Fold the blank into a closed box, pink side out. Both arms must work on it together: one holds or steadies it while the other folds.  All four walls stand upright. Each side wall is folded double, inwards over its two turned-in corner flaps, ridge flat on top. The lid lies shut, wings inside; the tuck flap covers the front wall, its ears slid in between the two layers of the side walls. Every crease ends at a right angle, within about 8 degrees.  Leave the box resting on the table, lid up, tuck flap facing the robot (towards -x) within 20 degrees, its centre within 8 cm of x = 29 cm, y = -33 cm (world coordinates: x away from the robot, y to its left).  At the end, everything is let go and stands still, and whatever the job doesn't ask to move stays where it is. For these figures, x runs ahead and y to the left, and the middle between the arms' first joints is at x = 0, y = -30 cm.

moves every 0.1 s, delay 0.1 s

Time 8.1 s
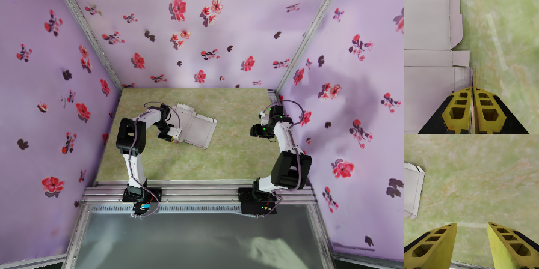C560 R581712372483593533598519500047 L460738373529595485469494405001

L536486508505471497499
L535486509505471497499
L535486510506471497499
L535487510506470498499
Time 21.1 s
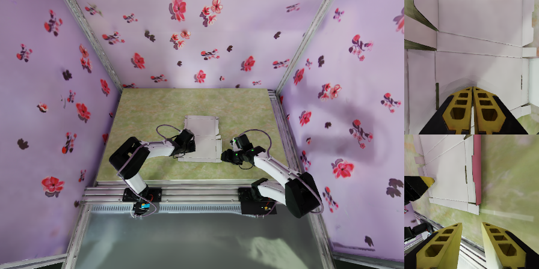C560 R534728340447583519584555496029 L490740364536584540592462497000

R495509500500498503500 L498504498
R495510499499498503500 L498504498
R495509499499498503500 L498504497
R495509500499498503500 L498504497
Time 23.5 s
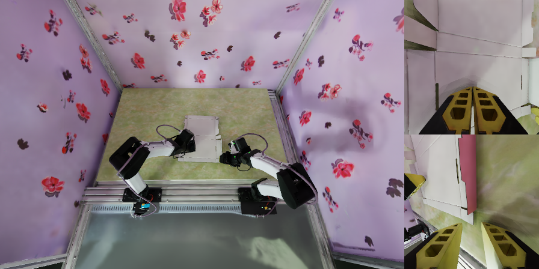C560 R532737340444581518582558497029 L490740364536584541592462497000

R498510498 L498504497
R499512495 L498504497
R501515493498500497500 L498504497
R500500500500500500500 L498504497
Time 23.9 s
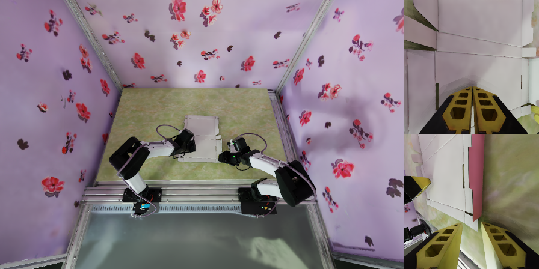C560 R530737342441578520579561500029 L490740364536584541592462497000

R500500500500500500500 L498504497
L498504497
R500501498 L498504497
R498501496 L498504497
R495501495498500498500 L498504497
R495501495 L498504497
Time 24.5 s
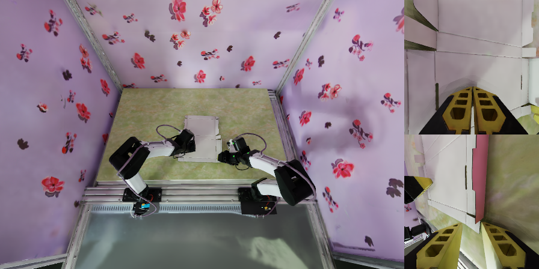C560 R529737342440577521579561502029 L490740364536584541592462497000

R494501495497501497500 L498504497
R495501497497502497500 L498504497
R496501498497503496500 L498504497
R496501499497504496500 L498504497
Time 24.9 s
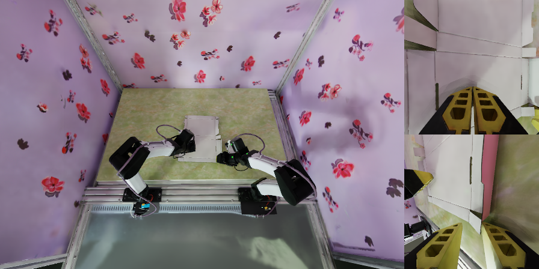C560 R527737340439577518579562503029 L490740364536584541592462497000

R495501499497504495500 L498504497
R496501500497504495500 L498504497
R496501500497504495500 L498504497
R496501499497505495500 L498504497
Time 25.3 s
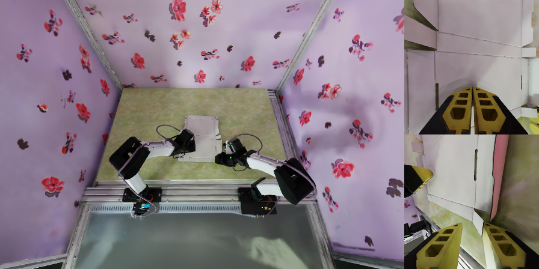C560 R525737339440578517579561503029 L490740364536584541592462497000

R497502499497505495500 L498504497
R500501500498505495500 L498504497
R502501502498505495500 L498504497
R503501503498504496500 L498504497
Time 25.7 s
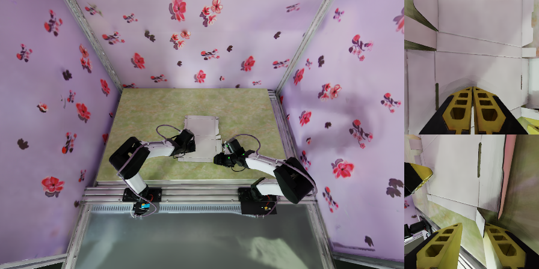C560 R523737338440579516580560502029 L490740364536584541592462497000

R503501502498504496500 L498504497
R503501502498504496500 L498504497
R503501502499503496500 L498504497
R502501501499502497500 L498504497
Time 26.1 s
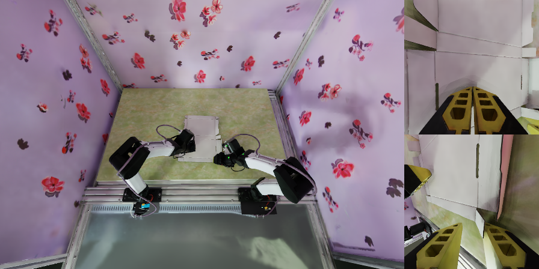C560 R523737338442580516581559500029 L490740364536584541592462497000

L498504497
L498504497
L498504497
R500500499500500500480 L498505497
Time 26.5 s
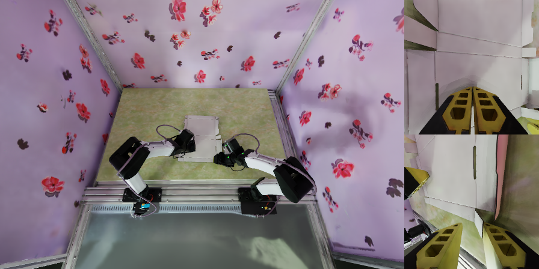C560 R524737339444581517582557498029 L490740364536584541592462497000

R500500499500500500480 L498505497
R499500500500500501528 L498505497
R499499500501499501538 L497505497
R499499500501499501520 L497505497
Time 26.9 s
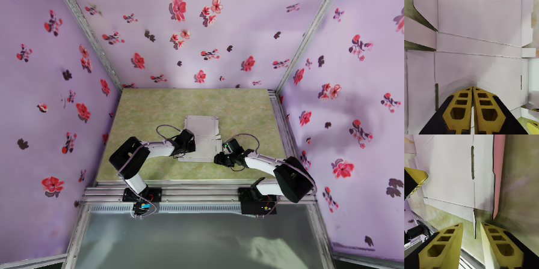C560 R523737339444581517582557498036 L490740364537584541592461496000

R505505498 L497506497
R505505498 L497505497
R505505498 L497505497
R504506498500500491511 L497506497
R504507498500500484511 L497505497
R506509498499501477506 L497506496
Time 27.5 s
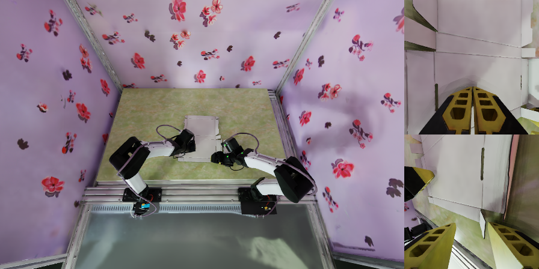C560 R521735339444581517582557500053 L490740364537584541592461496000

R509510498499502475500 L497505496
R511510498499503474500 L497505496
R512509498499503473500 L497505496
R513508498499504473500 L497505496
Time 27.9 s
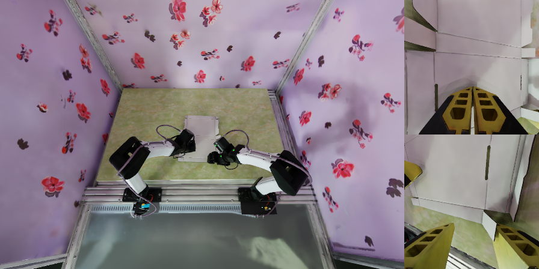C560 R520737339463591516593538502056 L490740364537584541592461496000

R514507499499504473500 L497506496
R514506499500503473500 L497505496
R514505499500503473500 L497505496
R514503499500503480500 L497506496
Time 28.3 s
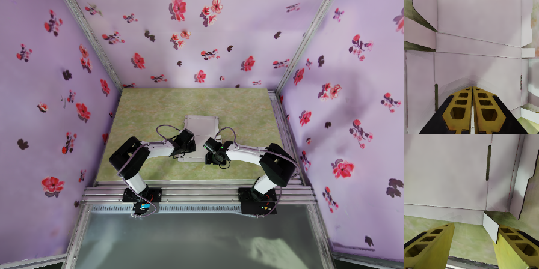C560 R519739339485598516599515502056 L490740364537584541592461496000

R516502498500503486500 L497505496
R517501498500503491500 L497506496
R514501498500502494500 L497506496
R510501499500501495500 L497505496
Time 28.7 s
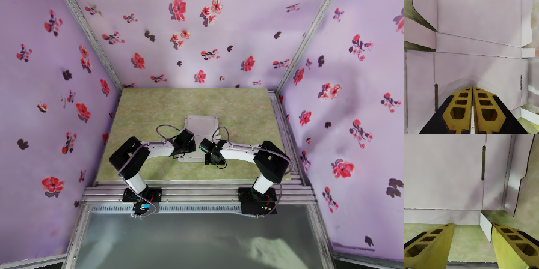C560 R520739339496599516600504500056 L490740364537584541592461496000

R508501499500501496500 L497505496
R507501499500501497500 L497505496
R504501499 L497505496
R502501499 L497505496
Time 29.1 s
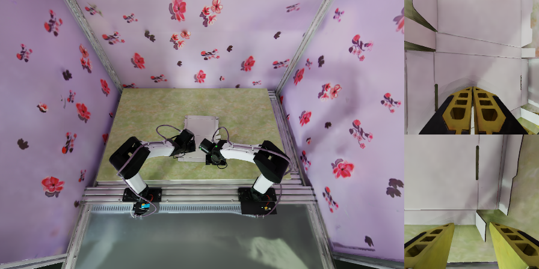C560 R522739339499599517600501499056 L490740364537584541592461496000

L497505496
L497505496
L497505496
R503501499500501500485 L497506496
R506501498500502500485 L497507496
